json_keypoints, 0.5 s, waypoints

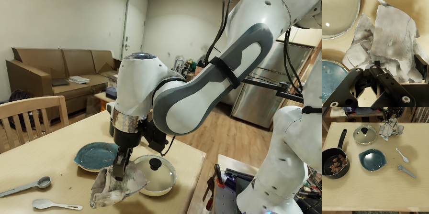R 457 187 180, 2 -3 -100, -27 96 -3, 55. Camera 287 525 572, 25 -88 -40, -92 -35 20
{"arm": {"points": [454.5, 190.3, 299.6, 466.9, 151.3, 180.8, 446.6, 223.2, 178.6]}}

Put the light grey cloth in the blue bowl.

{"arm": {"points": [619.0, 61.6, 288.4, 624.4, 44.6, 168.4, 614.2, 78.3, 168.4]}}
